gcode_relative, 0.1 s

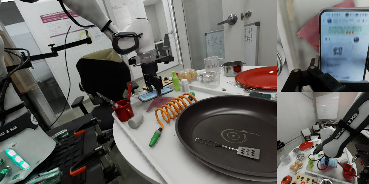R 515 89 68, -4 2 -100, -4 -100 -2, 79. Camera 237 -474 333, 31 89 -34, 87 -41 -28

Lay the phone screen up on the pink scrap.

G91 G1 X-0.3 Y0.2 Z-3.1 A0.0 B-0.2 C-0.1 S38.4
